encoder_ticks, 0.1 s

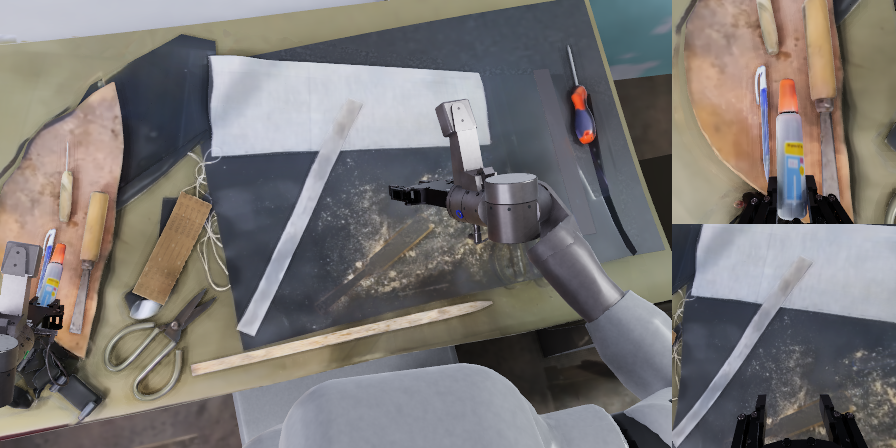R joints -2 34 -22 -102 73 48 -28, 396 -157 166, 42 36 -83, 6 -93 -37, 49. L joints 4 69 39 -86 -53 23 0, 347 466 97, 44 -2 -90, -33 -93 -14, 25. Camera 108 28 1301, 22 -5 -97, -21 -98 0
2027,2432,1796,886,2874,2596,1733,49,2093,2836,2495,1070,1444,2306,2042,25

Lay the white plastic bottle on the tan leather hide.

2027,2432,1796,886,2874,2596,1733,50,2071,2787,2513,1129,1479,2291,2025,10
